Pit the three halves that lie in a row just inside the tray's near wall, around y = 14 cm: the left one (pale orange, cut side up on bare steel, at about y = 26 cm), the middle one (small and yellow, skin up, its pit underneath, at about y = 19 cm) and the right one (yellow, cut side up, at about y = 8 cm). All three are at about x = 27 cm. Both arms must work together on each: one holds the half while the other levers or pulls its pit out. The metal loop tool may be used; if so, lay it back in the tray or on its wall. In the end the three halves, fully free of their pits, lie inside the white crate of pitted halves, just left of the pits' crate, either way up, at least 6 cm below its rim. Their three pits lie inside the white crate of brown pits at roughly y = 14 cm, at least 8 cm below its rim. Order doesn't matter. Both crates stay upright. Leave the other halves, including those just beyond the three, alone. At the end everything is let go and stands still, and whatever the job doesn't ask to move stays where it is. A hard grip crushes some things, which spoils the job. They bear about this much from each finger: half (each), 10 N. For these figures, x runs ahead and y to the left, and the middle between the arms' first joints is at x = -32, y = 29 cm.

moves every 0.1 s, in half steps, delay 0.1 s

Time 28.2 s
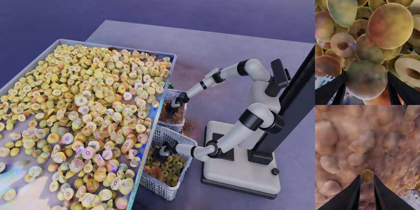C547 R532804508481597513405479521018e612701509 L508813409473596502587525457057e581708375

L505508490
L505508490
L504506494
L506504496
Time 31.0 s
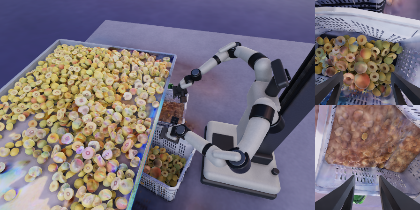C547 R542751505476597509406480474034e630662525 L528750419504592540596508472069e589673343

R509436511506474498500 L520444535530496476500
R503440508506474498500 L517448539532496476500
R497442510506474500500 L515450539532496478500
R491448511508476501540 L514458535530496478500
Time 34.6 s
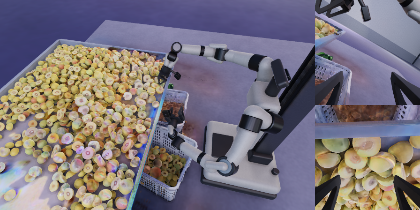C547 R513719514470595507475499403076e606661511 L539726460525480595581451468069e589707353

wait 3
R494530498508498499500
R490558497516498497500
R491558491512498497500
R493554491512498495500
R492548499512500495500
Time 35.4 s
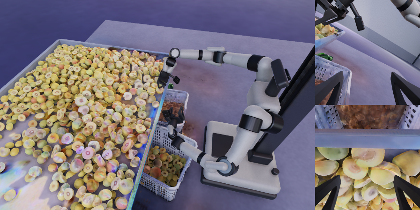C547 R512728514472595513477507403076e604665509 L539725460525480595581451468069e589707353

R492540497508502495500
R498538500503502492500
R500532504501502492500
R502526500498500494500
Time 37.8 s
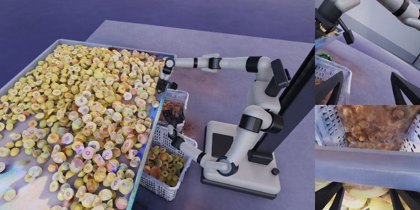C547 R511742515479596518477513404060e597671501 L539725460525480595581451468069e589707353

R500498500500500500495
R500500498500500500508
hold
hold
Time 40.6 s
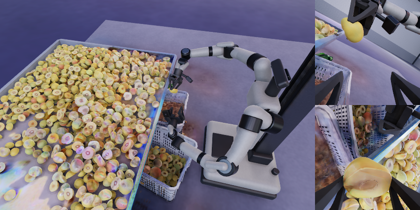C547 R533718487472569433463428442059e623664524 L539725460525480595581451468069e589707353

R525516454466504492500
R521514461472502494500
R514508471476502494500
R507504482486502497500
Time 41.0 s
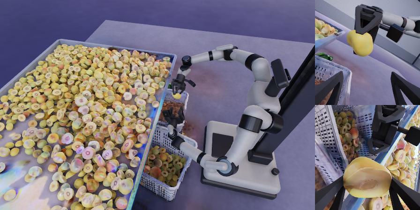C547 R538721478474554420458419459059e625669525 L539725460525480595581451468069e589707353

R507504484488502499500
R507502480488502499500
R509506485488502497500
R507504488490502497500
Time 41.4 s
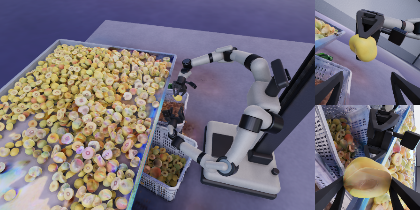C547 R539722474475548416456417466059e625671525 L539725460525480595581451468069e589707353

R505500490490502499500
R505498488492502499500
R505500490492502497500
R505500492492500499500
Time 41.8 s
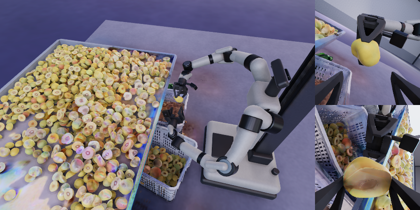C547 R541723472475544414454416471059e625672526 L539725460525480595581451468069e589707353

R503500492492500499500
R502502494
R502498496
R500494496
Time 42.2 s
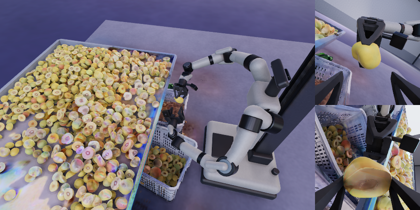C547 R541724472475542413453416473059e626673526 L539725460525480595581451468069e589707353

R498494498
R498494498
R500496496
R500496496
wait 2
L504494524
L507486551
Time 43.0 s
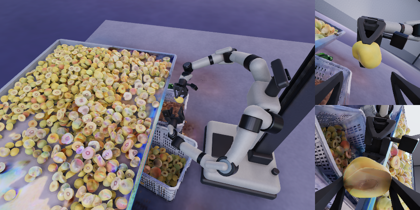C547 R541724471475541412453416474059e626673526 L539725460525480595581451468069e589707354

L512482567
L516484565
L511496539
L508498527
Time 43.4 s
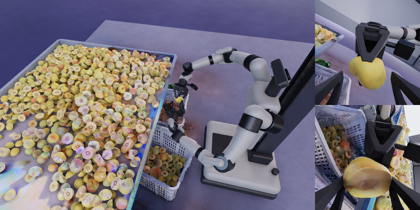C547 R541724471475541412453415474059e626673526 L540721470525478594581452467069e587709358

L508502527
L510504525496500498495
L509504519498502498495
L505506508498500500495
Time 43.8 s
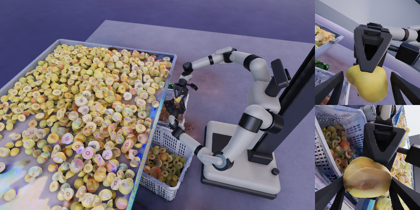C547 R541724471475541412453415474059e626673526 L541720474525478594581452467066e586709361

L506504506498500500495
L504508504496500500495
L502508502496500500495
L504508502496500500495
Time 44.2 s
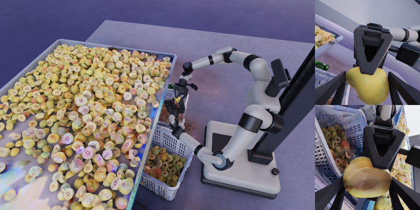C547 R541723471475541412453415474059e626673526 L541720475525478594581452467059e586710361

L504508502498502500495
L504506504
L504506502
L506502502
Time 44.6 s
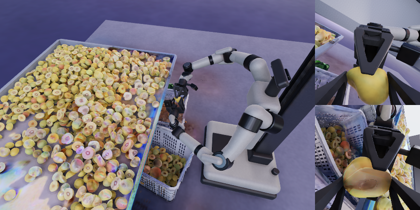C547 R542724471475541412453415474059e626673526 L542720475525479594581452467056e586710361

L504502502
L502502502498500500495
L504502502500500500508
hold
hold
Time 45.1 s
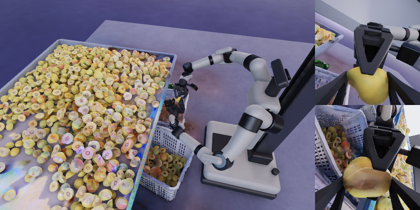C547 R542724471475541412453416474059e626673526 L542720475525479594581452467055e586710361

hold
R500500500500500500518
R500500502500500500518
R501496508497506486511 L498496500
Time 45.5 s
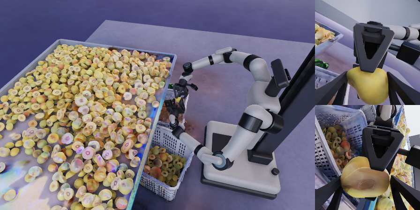C547 R542724471475541412453416474070e626673526 L543721475526480594581452467055e586710361

R503494516496512472500 L492494497
R500494524498512466500 L494496498
R496494530500512468500 L494496498
R497498522501508480500 L496496498
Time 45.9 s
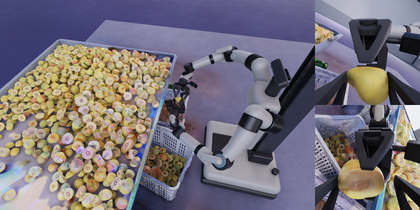C547 R542722472478541411436425482076e626670525 L543721476526479594581452467055e586710361

R501500516501508480500
R501502518500512470500
R501500518501508480500
R501498518501508480500
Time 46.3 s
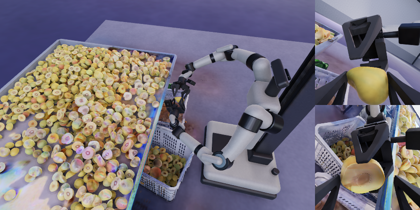C547 R542722474479542412424437488076e626667525 L542721475526479594581452467055e586710361

R503502518498510472500
R505502516499508480500
R505500514499508478500
R505500512498510470500
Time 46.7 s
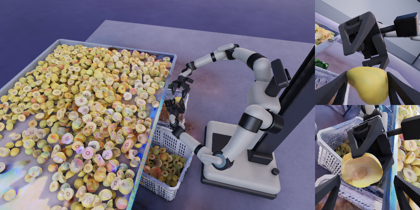C547 R542722476480544412414449494076e627665525 L542721475526479594581452467055e586710361

R505500512499506480500
R505500508502500494500
R506502506
R504502506
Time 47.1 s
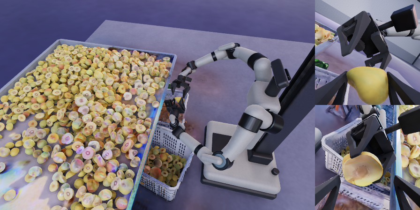C547 R542721477482544412409458498076e628664525 L542721475526479594581452467055e586710361

R504502506
R504502506
R502502506
R502502504
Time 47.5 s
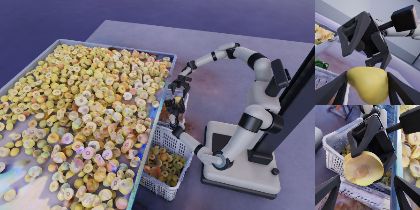C547 R542721477482545412409459497076e628664525 L542721475526479594581452467055e586710361

hold
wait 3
R500504502502500498460
R502508500502498498460
R504510500504496498471
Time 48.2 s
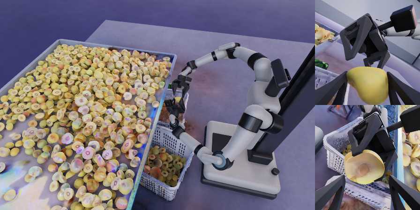C547 R542722478483546413409460497052e628664525 L542721475526479594581452467055e586710361

R504514498504494498491
R501514490
R498512476
R496510472
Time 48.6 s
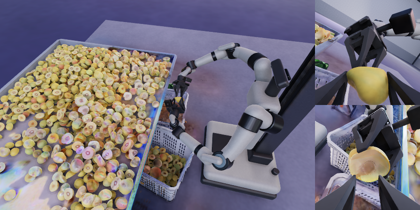C547 R543724478485549414408461493031e628664525 L542721475526479594581452467055e586710361

R496512472
R498510470
R498508472
R500508472
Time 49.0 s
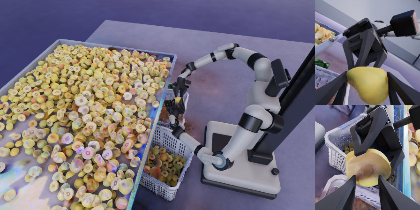C547 R542726475485549414408461494031e627665524 L542721475526480595581452468055e586710361

R500506472 L502498504
R500506470 L502498504
R500506466 L504496504
R502504464 L504494506
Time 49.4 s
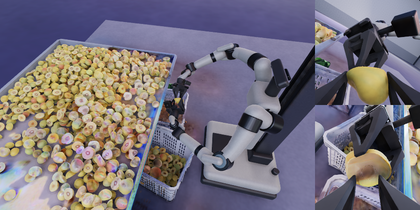C547 R542727475484550415408461495031e626665524 L542722474525480595581451469055e586710361

R502504464496496500500 L506492506
R502502466496494500500 L508492507
R504502464496494500500 L508492507
R504500466496494500500 L507490509
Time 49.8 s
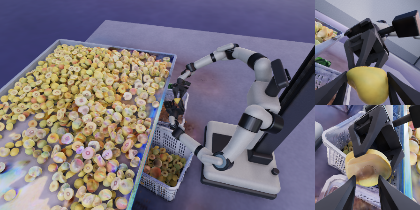C547 R541727474483550415408461495031e626665524 L541722474524481595581451469055e587710360

R504500466496494500500 L507492509
R504500466496494502500 L507490509
R504500466494494502500 L507490509
R506500468494494500500 L507492509
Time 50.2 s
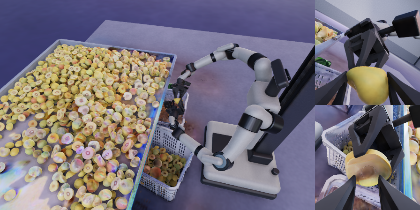C547 R541727474483550415408461496031e626664524 L541722474524481595581451469055e587710360

R506502468496494500500 L509490509
R506502468496494500500 L507490509
R506500468494494500500 L507490509
R506500468494492500495 L509490509
R506502468496492500495 L509492509
R506502468496494500493 L507490509
R506502468496494500493 L509490509
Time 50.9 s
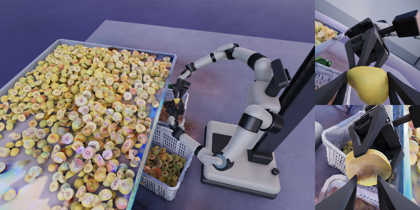C547 R541727474483550415408461495027e626664524 L541722474524481595582451469055e587710360

R506502468496494500493 L509490509
R504500468496494502493 L509490509
R504500468494494502493 L509490511
R504500468494494500493 L509490511
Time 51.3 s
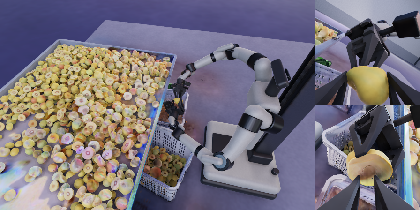C547 R541727474483551415408461495018e626664524 L541722474524481595582451469055e587710360

R504500468494494500494 L509490511
R504500470496494500495 L509490511
R506500470496494500500 L509490511
R506502470496494500500 L509490511
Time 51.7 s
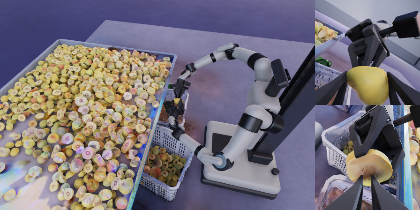C547 R541727474483550415408461495011e626665524 L541722474524481595582451470055e587710360

R506500470496494502500 L511490511
R506500470496494502500 L509490511
R506500470494494500500 L511490511
R504498470494494500500 L511490511
R506500470496494500500 L511490511
R506500470496494502500 L511490511
R506500470496494502500 L511490511
R504500470494494500500 L511490511
R504500470494494500500 L511490511
R504500470496494502500 L511490511
R506500470496494500500 L511490511
R504498470494494500500 L511490511
R507492484494494502500 L511490511
R508488497496494502500 L511492511
R510488503496494500500 L509492509
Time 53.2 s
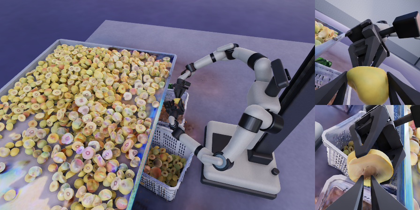C547 R541727474483550415408461495009e626665524 L541722474524480595582451469055e587710360

R508490507496494500523 L508496507
R506492506496496502524 L506498504
R501492508498500502514 L504500502
R501494510 L504500502
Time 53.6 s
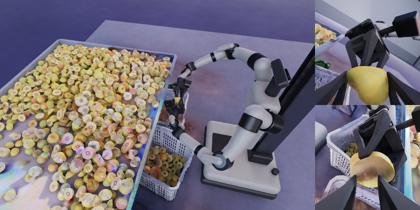C547 R543725475486549414408461492030e627665524 L542721475525480595581452468055e586710361

R501494510
R499492510
R499492510
R499494512
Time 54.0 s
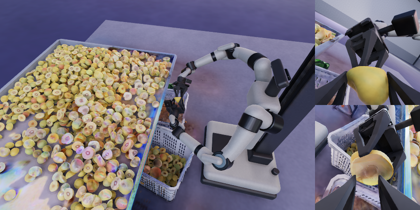C547 R543724477487549414408462492031e627664525 L542721475525479595581452468055e586710361

R499496510
R499496508
R500496502
hold
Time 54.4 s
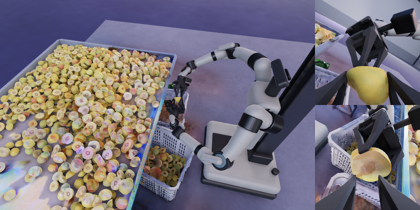C547 R543724478486549414408461493031e628664525 L542721475525479595581452468055e586710361

hold
hold
hold
hold
hold
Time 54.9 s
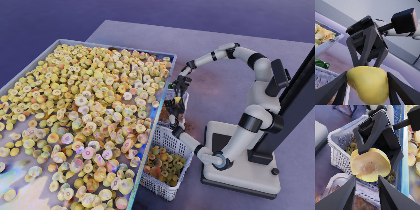C547 R543723478486549414408461493031e628664525 L542721475525479595581452468055e586710361

hold
R497500490494502502500
R495498478490504503500
R496502472492502501500
R498506468
R498508468
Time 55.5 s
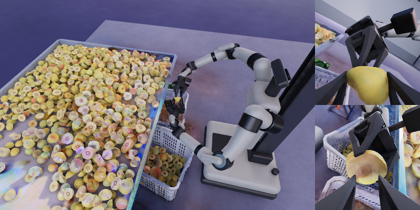C547 R542723477483545412409459497031e628665525 L542721475525479595581452468055e586710361

R500510466
R502512472
R502510474
R502510472
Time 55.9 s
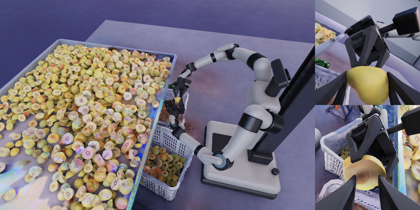C547 R541723474482544412409459498031e627665525 L542721475525480595581451468056e586710361

R502510470 L502496502
R504510466 L502496502
R506510466 L502496502
R506508466 L504494504
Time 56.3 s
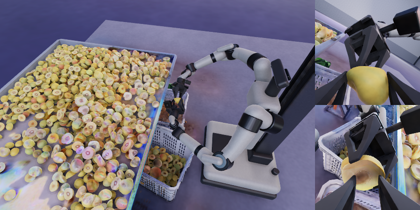C547 R541724474481545413409458499031e627665524 L541722474525480595582451469056e586710361

R506508466500494498500 L504494506
R506508468500494498500 L504492506
R508506468498494498500 L504492506
R508506468498494498500 L504492506
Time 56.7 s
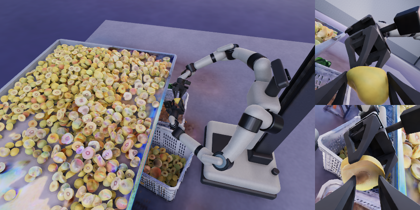C547 R540725473480545413409459499031e627665524 L541722474524481595582451469056e587710361

R508506468498494498500 L506492506
R508506470498494498500 L506492506
R508504470498494498500 L506490506
R508506470498494498500 L504490506
R508504470498494498500 L506490506
R508504470498492498495 L506490506
R508504470498492498495 L504490506
R508504470498494498493 L504492506
R508504470498494500493 L504492506
R508504470498494500493 L506492506
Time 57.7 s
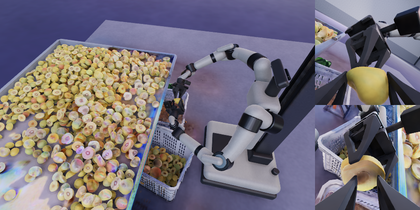C547 R540725473480545413409459499026e627665524 L541722474524481595582451469056e587710361

R508504470498494498493 L506490506
R506504472498494498493 L506490506
R506502470498494500493 L507490509
R506502472498494500493 L509490509
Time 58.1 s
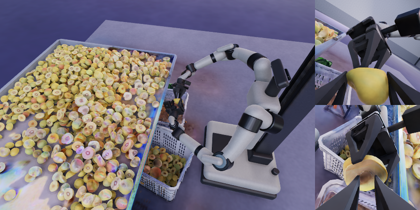C547 R541725473481545413409459499019e627665524 L541722474524481595582451470056e587710361

R506502472498494500493 L509492509
R504502472498494500495 L509492509
R504502472498494500495 L509492509
R504502472498494500507 L509492509
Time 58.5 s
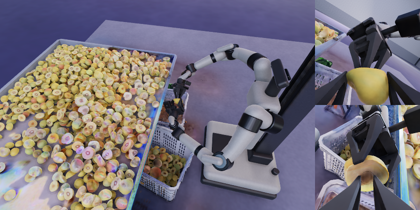C547 R541725473481546413409459499017e627665524 L540722474524481595582451470056e586710361

R504502474 L509492509
R504502474 L509492509
R504502472 L509492509
R504502472 L509492509
R504502472 L509492509
R504502474 L509492509
R504502474 L509490509
R507498484 L510492507
R508494497 L510492505
R511490509 L508494501
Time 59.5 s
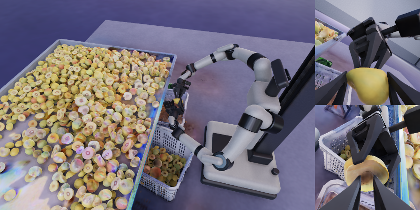C547 R541725473482546413409459498017e627665524 L541722474524481595582451470056e586710361

R511488521 L504498494
R508486533 L499508484
R507484545 L496514474
R504508538514510495500 L491514455485502509500
